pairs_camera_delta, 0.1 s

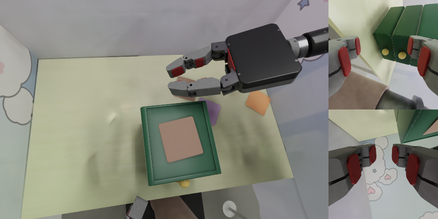R 19 -77 412, -95 20 26, 6 88 -47, 41. L -80 290 471, 36 -64 68, 30 -61 -73, 106. Camera 629, 12 -27 -95

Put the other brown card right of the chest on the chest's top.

R: position x=+3 y=-34 z=+51 rotation rx=+0.1 ry=+0.3 rz=+10.9 grip=-3 | L: position x=+1 y=+3 z=+1 rotation rx=-0.5 ry=+0.1 rz=+0.0 grip=-1
